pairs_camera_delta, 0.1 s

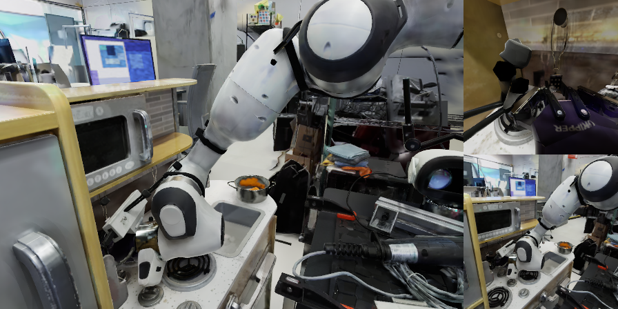R -355 219 580, -98 16 8, 3 -34 94, 29. Camera 476, 0 -94 -34

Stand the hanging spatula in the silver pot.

position x=+0 y=-5 z=-2 rotation rx=-0.3 ry=+0.1 rz=+0.2 grip=-28
